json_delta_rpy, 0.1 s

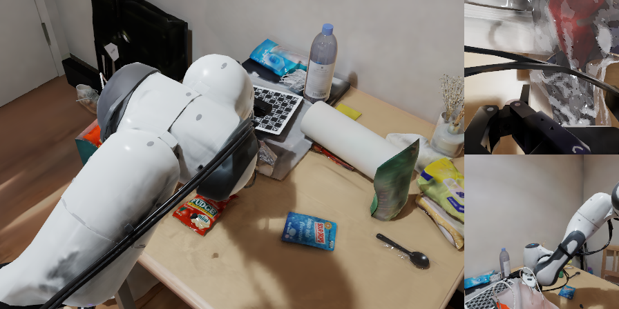R 665 217 41, 13 2 -99, 11 -99 -1, 79. Camera -8 -330 971, 54 44 -72, 64 -77 0

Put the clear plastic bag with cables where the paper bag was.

{"arm": {"position": {"x": 0.4, "y": 0.2, "z": -1.9}}}
